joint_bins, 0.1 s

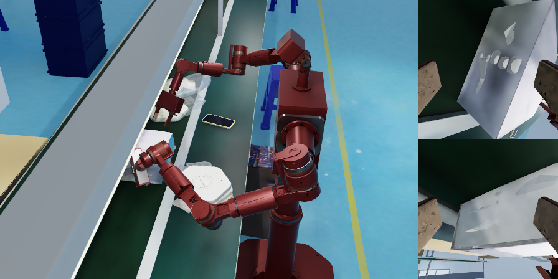R joints -30 56 46 -65 77 75 138, 614 -296 106, 32 47 -82, -84 54 -1, 74. L joints 21 83 -30 -61 -70 58 -73, 626 108 115, 36 -61 -70, 36 -60 71, 74. Camera 122 1552 1300, 11 -82 -56, -99 -14 0

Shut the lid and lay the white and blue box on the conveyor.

128 128 128 128 128 128 128 255 128 128 128 127 128 128 128 255
